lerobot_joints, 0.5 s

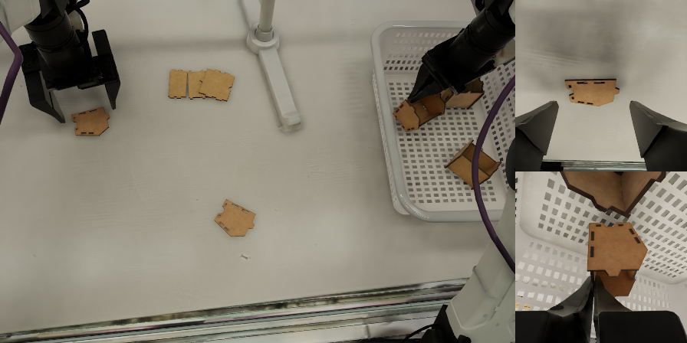R joints -9 128 110 -71 -5 51, 417 -332 74, 2 8 -100, -86 -50 -6, 2. L joints -10 131 107 -66 1 -28, 405 221 33, 0 -1 -100, 32 -95 1, 77. Camera 21 5 719, 37 -9 -93, -2 -100 9
{"right_j1.pos": -9.4, "right_j2.pos": 127.6, "right_j3.pos": 110.1, "right_j4.pos": -71.0, "right_j5.pos": -4.6, "right_j6.pos": 50.6, "right_grip.pos": 3, "left_j1.pos": -9.5, "left_j2.pos": 131.2, "left_j3.pos": 107.1, "left_j4.pos": -65.6, "left_j5.pos": 0.6, "left_j6.pos": -27.9, "left_grip.pos": 90}

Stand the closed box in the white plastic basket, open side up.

{"right_j1.pos": -8.3, "right_j2.pos": 127.5, "right_j3.pos": 108.6, "right_j4.pos": -73.2, "right_j5.pos": -2.9, "right_j6.pos": 51.6, "right_grip.pos": 0, "left_j1.pos": -9.5, "left_j2.pos": 131.2, "left_j3.pos": 107.1, "left_j4.pos": -65.6, "left_j5.pos": 0.6, "left_j6.pos": -27.9, "left_grip.pos": 90}
